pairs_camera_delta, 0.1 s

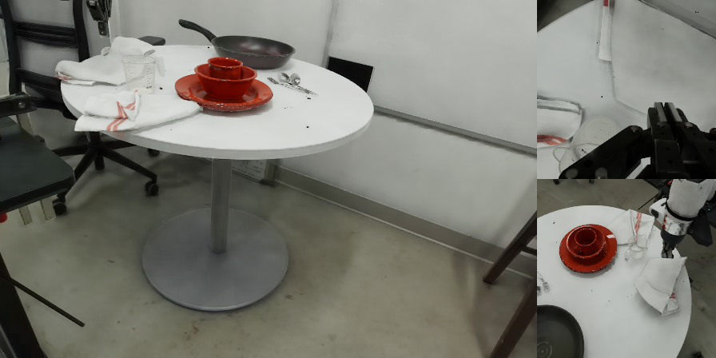R -431 -385 928, -11 84 54, -8 -55 83, 5. Camera 342, 11 -84 -53

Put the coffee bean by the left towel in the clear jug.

position x=+63 y=-11 z=-60 rotation rx=+0.8 ry=-10.6 rz=-6.8 grip=-5
